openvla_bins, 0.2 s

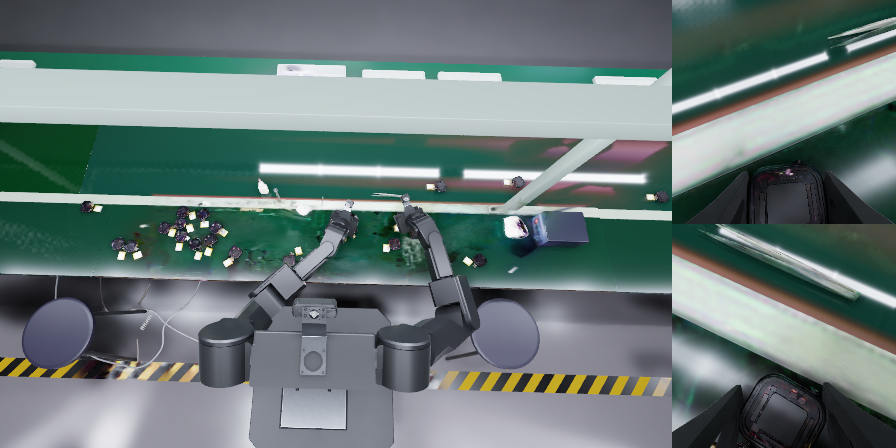R 252 -32 1331, -26 -24 94, 90 -41 14, 50. L 51 -32 1329, 31 -40 86, 91 39 -15, 46. Camera 1261, 1 -33 -95

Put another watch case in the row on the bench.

128 125 121 129 128 129 89 129 126 121 130 128 129 89
